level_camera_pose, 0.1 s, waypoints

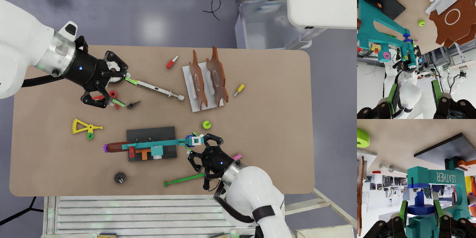R 99 892 -4, -67 49 55, -64 -1 -77, 43. L -96 670 124, 70 65 -31, 49 -11 87, 53. Camera 1020, 6 99 8, 100 -6 0
R525723249433549555436499423043 L476668281570565469549489587053

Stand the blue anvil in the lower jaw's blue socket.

R525723249433550556436500423003 L476667281570564469548489587053
